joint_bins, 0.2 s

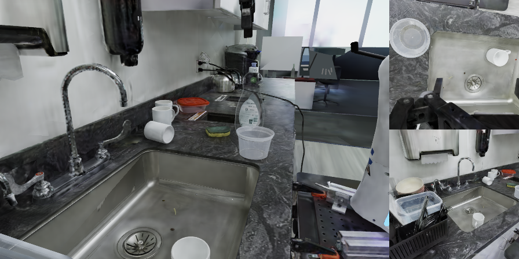R joints 2 -30 -9 -126 7 90 -12, 363 -10 508, -9 19 -98, -8 98 20, 84. Camera 263 647 487, 32 -89 -33, -94 -34 0

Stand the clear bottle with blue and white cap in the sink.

121 124 127 123 123 135 134 255
